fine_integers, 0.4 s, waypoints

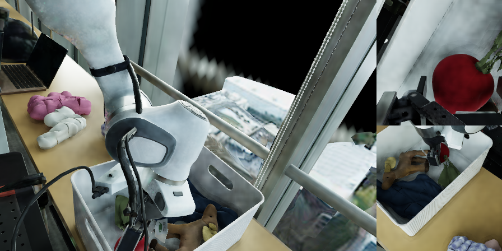R 478 -139 42, -25 -2 -97, 77 60 -21, 88. Camera 293 -411 554, 61 63 -48, 78 -58 22
47802,-13945,4180,-13015,-26084,1944,8800

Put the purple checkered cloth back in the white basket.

49891,-11684,18907,-12167,-26561,1812,8823
